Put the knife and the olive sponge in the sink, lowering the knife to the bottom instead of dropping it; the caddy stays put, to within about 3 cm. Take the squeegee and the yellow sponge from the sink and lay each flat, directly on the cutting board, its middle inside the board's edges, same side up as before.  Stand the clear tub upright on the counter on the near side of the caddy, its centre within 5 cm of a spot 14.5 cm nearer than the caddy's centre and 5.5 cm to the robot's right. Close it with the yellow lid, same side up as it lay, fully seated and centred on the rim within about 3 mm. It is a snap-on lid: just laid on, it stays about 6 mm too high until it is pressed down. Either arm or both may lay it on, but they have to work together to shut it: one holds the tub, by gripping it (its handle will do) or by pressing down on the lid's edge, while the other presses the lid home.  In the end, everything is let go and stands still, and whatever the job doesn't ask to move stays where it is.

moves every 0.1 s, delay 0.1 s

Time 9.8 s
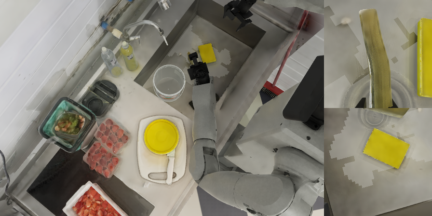C578 R583802424468591473437501578089e699735398 L544857394490574566593484533016e548791252

hold
hold
L501500500500500500539
L500499500500500500540
L500500500500500500531
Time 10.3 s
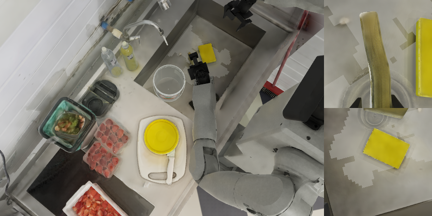C578 R583802424468591473437501578089e699735398 L545857394490574566593484533044e548791252

L500500500500500500510
hold
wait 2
L500486496
L501473492
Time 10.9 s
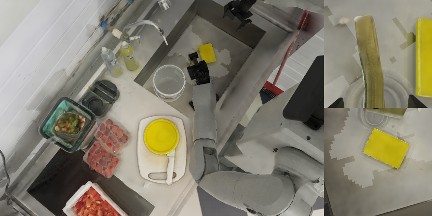C578 R583802424468591473437501578089e699735398 L545856394490574566593484532054e547790251

L508454486501507501500
L510447479500514503500
L515456476500524506500
L517465480501531508500
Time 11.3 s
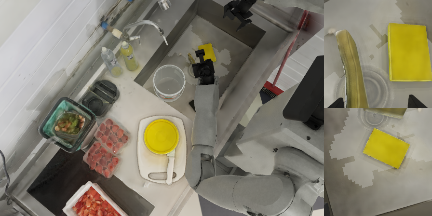C578 R583802424468591473437501578089e699735398 L554837388503573568598484513054e538788245

L513469482501533510500
L506468483500532510500
L497469482499530510500e434452506
L493468480499530509500e433446509
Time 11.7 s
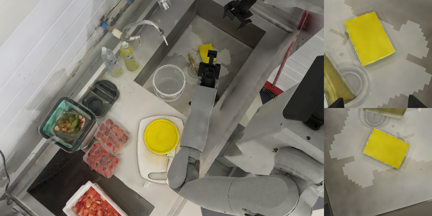C578 R583802424468591473437501578089e699735398 L561828382522574563596493474054e520778244

L470468473496530510496e427433505
L447466466493531511500e423420500
L423466460491529512493e423413493
L406464455489528513500e426407487
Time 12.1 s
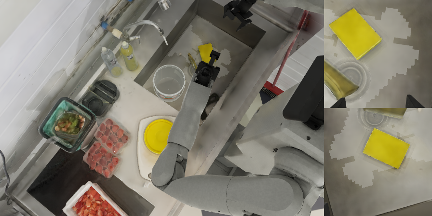C578 R583802424468591473437501578089e699735398 L558822377532577555588497453050e505766245

L396464451488527513494e433408483
L389463449487526513500e440411479
L394465452488523513500e452423478
L401468457489519512500e462435479
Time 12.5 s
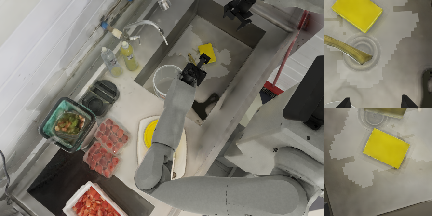C578 R583802424468591473437501578089e699735398 L539815366537584539573499432043e490747242

L418474466491514510500e474453482
L439481477494508508500e485472485
L467490491498502504500
L489499495
